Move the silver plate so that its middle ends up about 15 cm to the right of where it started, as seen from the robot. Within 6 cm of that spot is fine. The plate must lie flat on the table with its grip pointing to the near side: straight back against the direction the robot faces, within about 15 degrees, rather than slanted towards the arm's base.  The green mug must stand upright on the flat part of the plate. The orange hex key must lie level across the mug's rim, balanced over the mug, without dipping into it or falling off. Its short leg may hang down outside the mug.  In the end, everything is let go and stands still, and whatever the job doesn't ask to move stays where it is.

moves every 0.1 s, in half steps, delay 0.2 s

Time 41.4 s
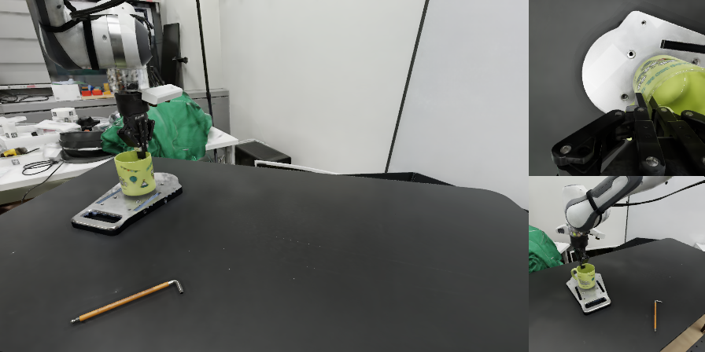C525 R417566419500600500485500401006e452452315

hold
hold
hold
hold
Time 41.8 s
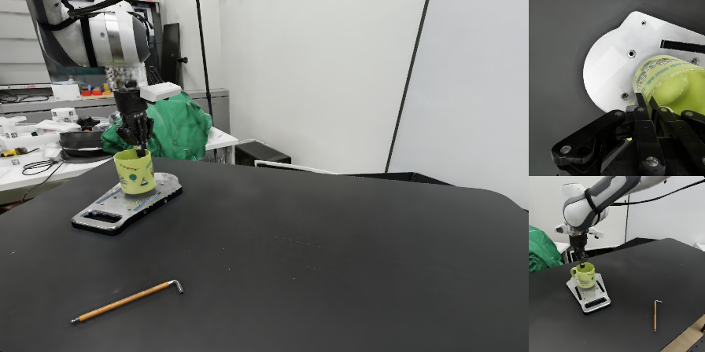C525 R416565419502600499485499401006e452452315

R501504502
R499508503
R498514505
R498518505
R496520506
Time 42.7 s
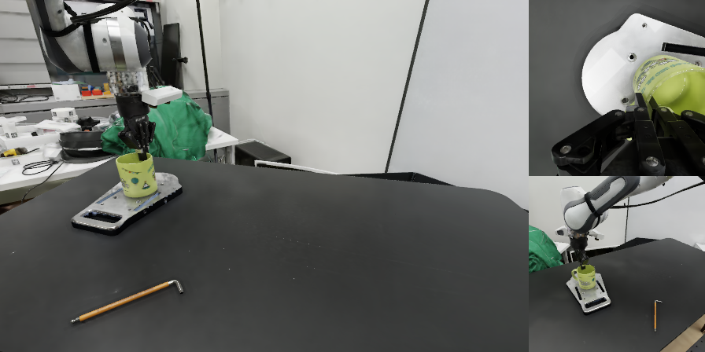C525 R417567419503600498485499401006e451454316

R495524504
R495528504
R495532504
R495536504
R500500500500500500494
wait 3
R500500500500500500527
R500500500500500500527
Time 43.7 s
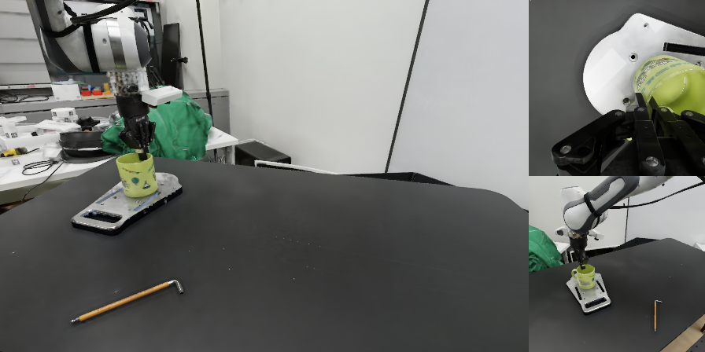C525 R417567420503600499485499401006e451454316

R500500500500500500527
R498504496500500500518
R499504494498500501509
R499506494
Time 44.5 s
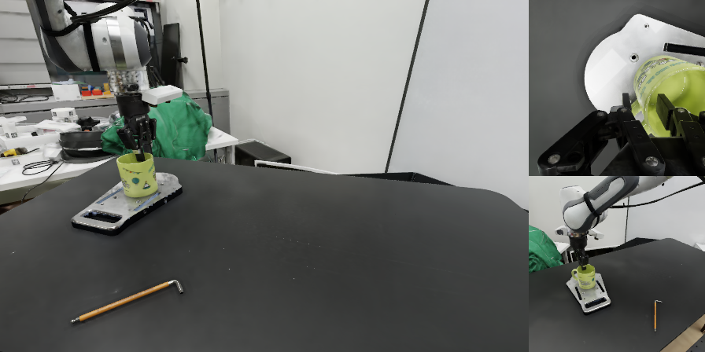C525 R417567420503600499485499401033e451454316

R498504496
R497502499
hold
R498470501
R498440501
R507406471501498502500
R518382442500496500500
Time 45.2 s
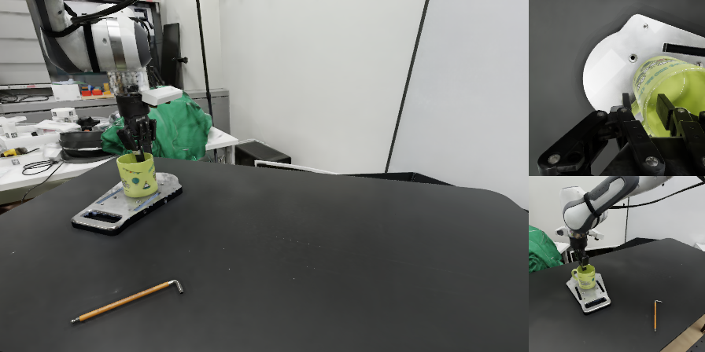C525 R417567420503600498485499401033e451453315

R537414387500482500500
R554456342500470500500
R562496315500462500500
R564520305501458502500
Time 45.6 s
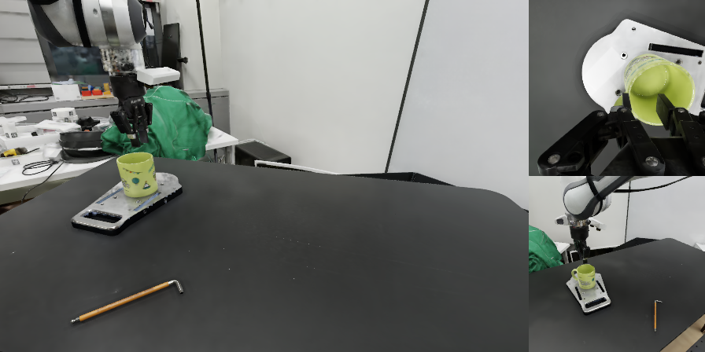C525 R419555414502600499487499401033e453444309

R563526301503456501505
R561522302503456501505
R560518305504456500506
R560514311505456498500
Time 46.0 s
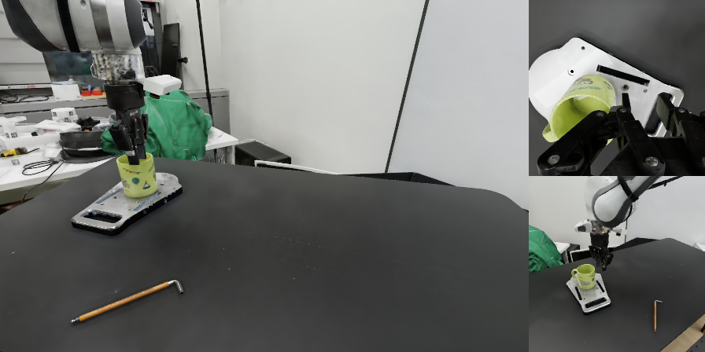C525 R427559389501600498506498400036e458430295

R560514316505456498505
R562514319507456497500
R564516320506456495505
R571518320508456492500
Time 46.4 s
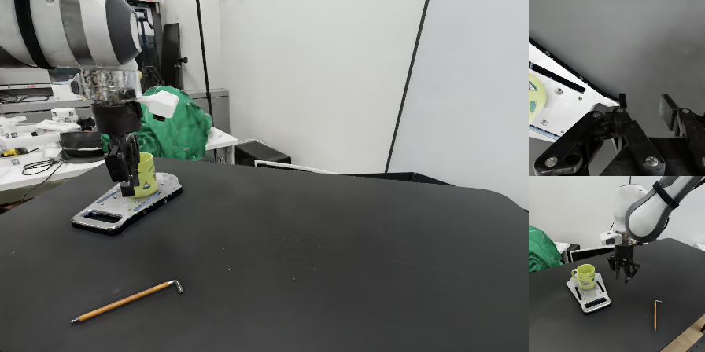C525 R435564360497600497528498404044e455419278

R573540330507456490500
R578560341507458486500e454482466
R564580384506468484500
R535590432506478493500
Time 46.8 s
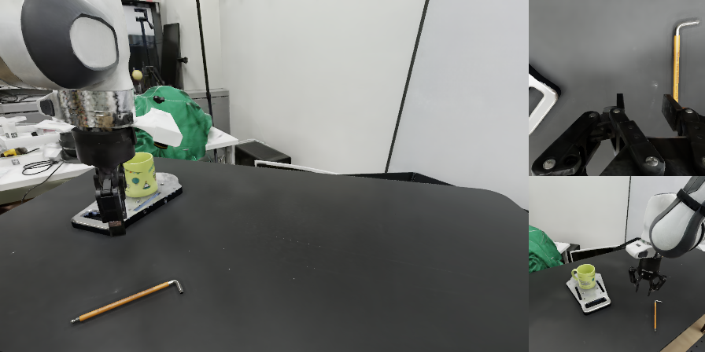C525 R440568339495600498543500410045e448413269

R506580475504488500500e600546576
R487576495504494505500e590552585
R481562502502498505500e565544572
R483540510501498506500
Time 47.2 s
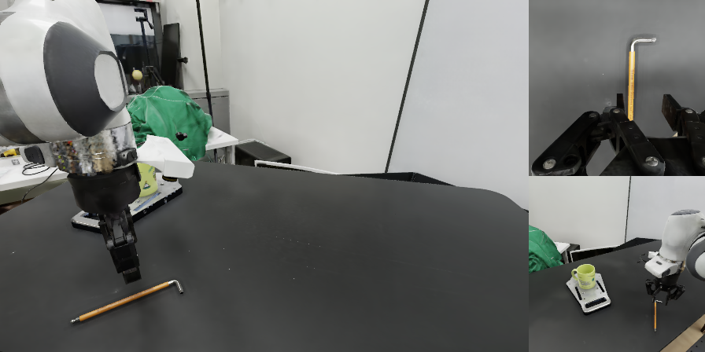C525 R449577326503600499553498415045e451415270

R484520518502498505500
R488506523504498505500
R491500519505498502500
R490498517505496502500
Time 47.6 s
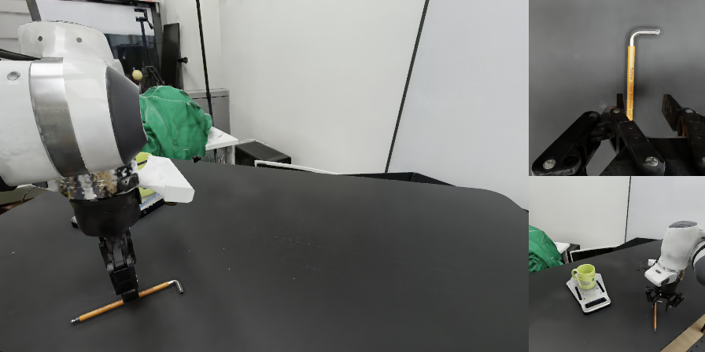C525 R448583325501600498552498415045e458419277

R490500513
R492500508
R497502503
hold
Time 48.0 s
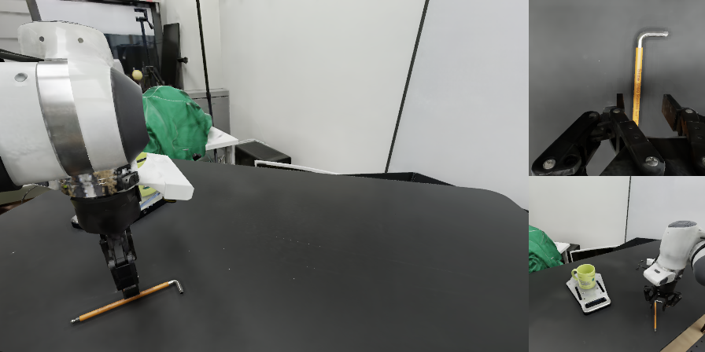C525 R447583327500600500554500416045e458419278

hold
hold
hold
hold
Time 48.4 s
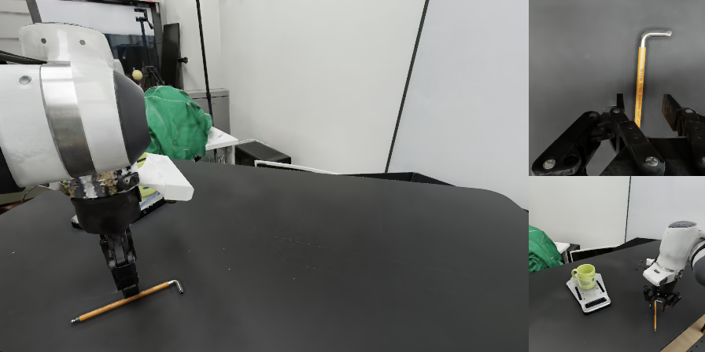C525 R447583327500600500554500416045e459420278

R500504500
R501510502
R501512502
R499516503
R498520505
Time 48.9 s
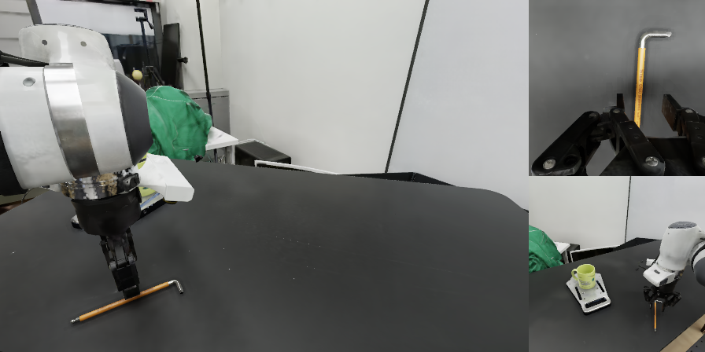C525 R447584327500600500554500416045e459420279

R498518505
R498520505
R498520505
R499518503
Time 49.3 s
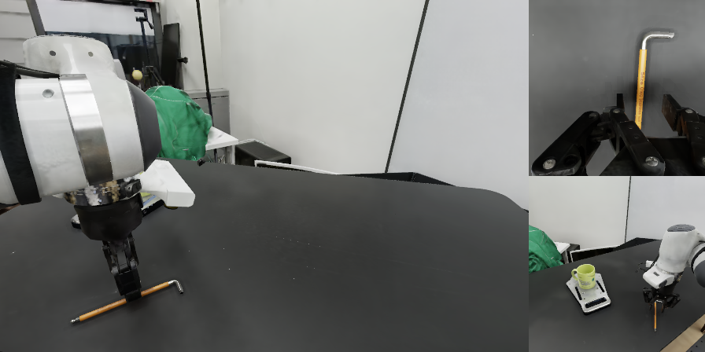C525 R447586327500600500554500416045e460422282

R499516503
R499516503
R498514505
R498514505
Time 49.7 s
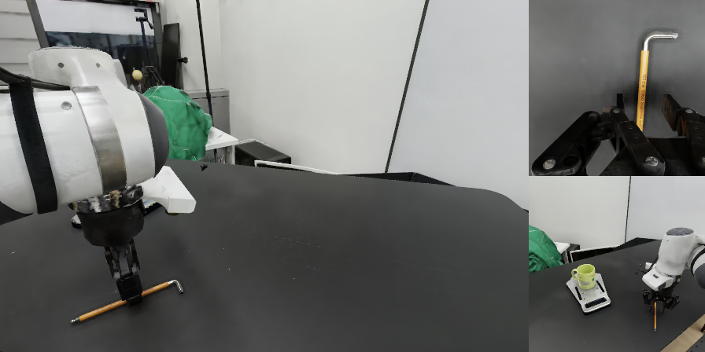C525 R447589327500600500554500416045e461424284

R498514505
R499514503
R499516503
R499516503
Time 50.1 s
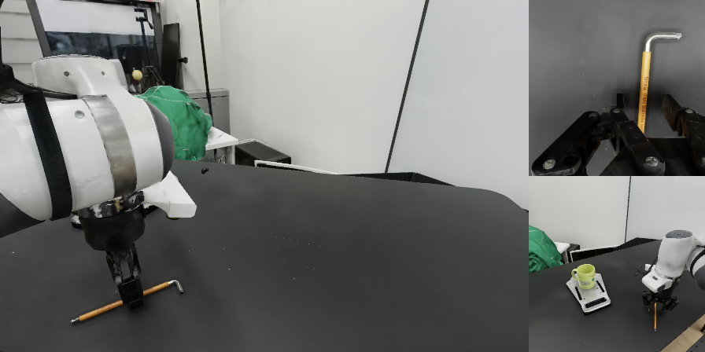C525 R447590327500600500554500416045e461425287

R498516505
R498518505
R500500500
hold
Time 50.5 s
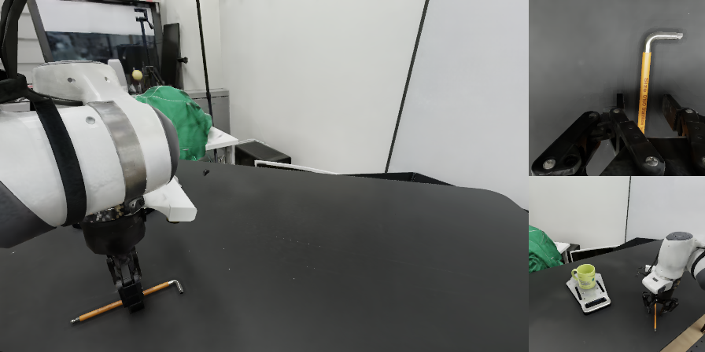C525 R447591327500600501554501416045e461426288

R500498500
R499496498
hold
R501494497500498500460
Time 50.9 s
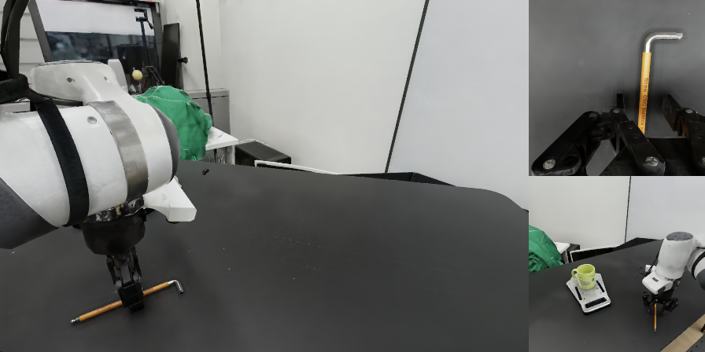C525 R447591327500600501553501415045e461426288

R503492497500498500460
R503494497500498500460
R502490495500498500467
R502490495498498501476
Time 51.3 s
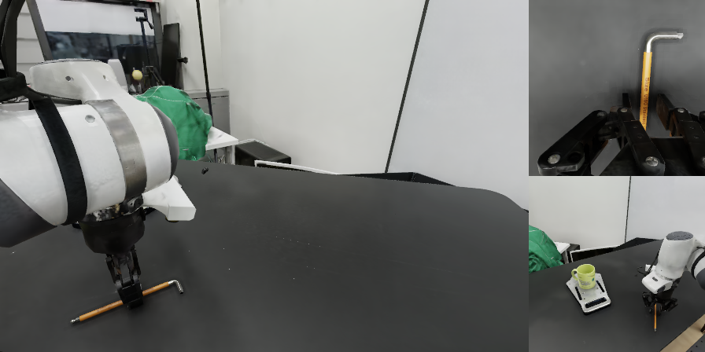C525 R447591327500600501553501415029e461426288

R501492493498498501485
R501492493498498501492e502496495
R502492490497498499492
R502492490497498499493
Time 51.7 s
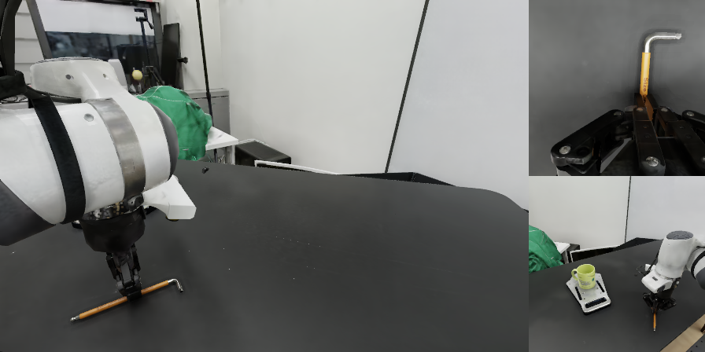C525 R447591328500600501553501415008e461426288

R502492490e500496496
R503492492e500498496
R506492493e498498496
R506494495e497498499
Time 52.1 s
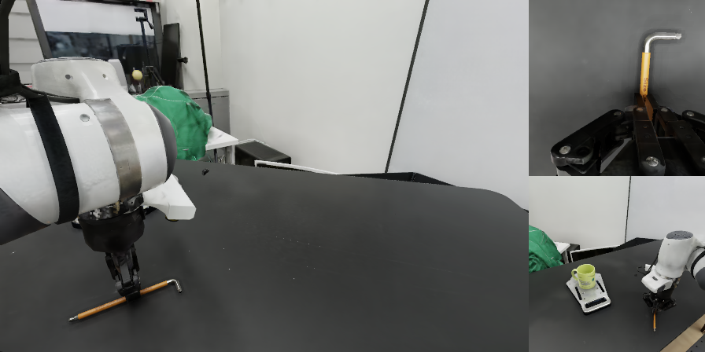C525 R446591327499600501553501415007e461426287

R505494498e496500502
R504496500
Re501504506
Re501506508
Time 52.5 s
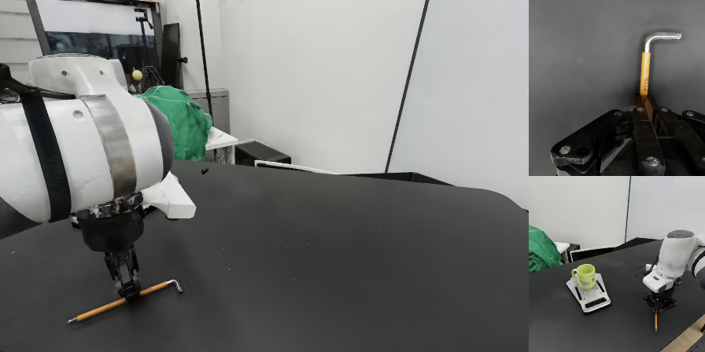C525 R447590326500600500554500416007e461425286

Re502508510
Re503508512
Re503508512
Re503508512
Re503508512
Re503508512
Re503508512
Re503508512
Re503508512
Re503508512
R496476506
R496450511
R486412537
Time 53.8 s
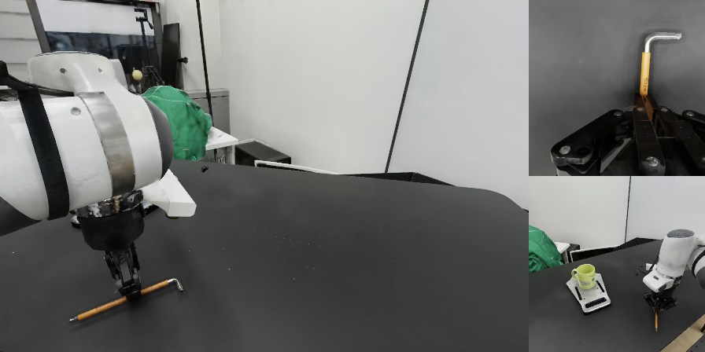C525 R447589327500600500554500416007e460424285

R483382556
R476378583502498495493
R469384603501496493493e424456438
R463404624500496491493
